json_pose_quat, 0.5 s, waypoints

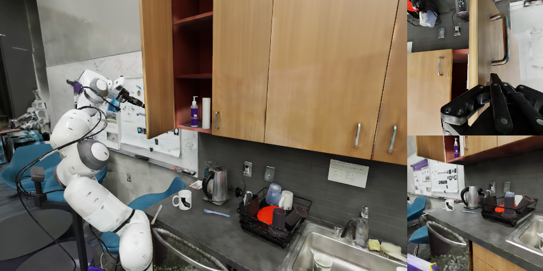R 490 239 691, 71 -52 -48, 60 80 1, 1. Camera -590 -442 794, 93 29 -22, 29 -96 0
{"arm": {"position": [0.490, 0.239, 0.691], "rotation": [0.485, 0.272, 0.817, -0.157], "gripper": 0.001}}

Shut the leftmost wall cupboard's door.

{"arm": {"position": [0.517, 0.116, 0.693], "rotation": [0.498, 0.225, 0.826, -0.139]}}
